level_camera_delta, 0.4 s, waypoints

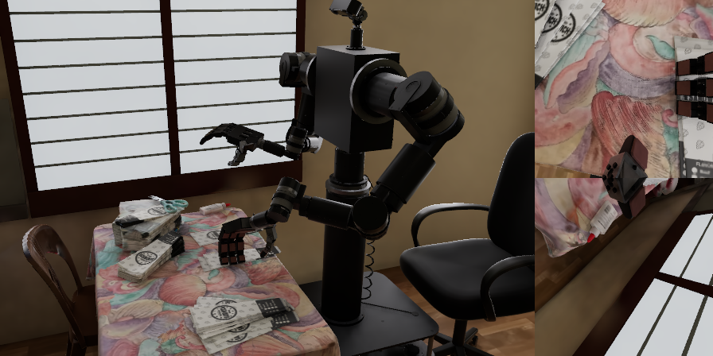R -179 718 2223, -87 38 -32, -35 0 94, 117, tips -37 84 168, 68 210 227, 65 238 202, 65 258 170. L -49 907 1655, 47 69 55, 85 -53 -6, 90, tips -29 -94 162, 5 -187 191, -1 -210 166, -2 -232 139. Camera 957, 0 34 94, 100 0 0

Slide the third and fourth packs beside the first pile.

Rt500500499i500500500m500500500r499500500 L494500522500500500500t499500500i499500500m500499501r500500500
